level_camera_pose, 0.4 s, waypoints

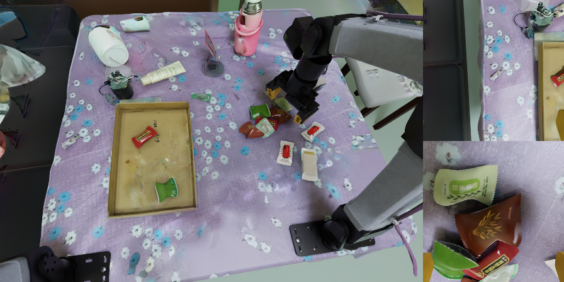R 240 501 348, 1 100 -1, 61 -1 -79, 85. L -364 240 201, -5 87 49, 99 0 11, 93. Camera 559, 5 90 42, 100 -5 0
R560625337501600499561499421085 L409560300495587549599500511093

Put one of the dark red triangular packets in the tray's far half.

R560638338501600499568499426086
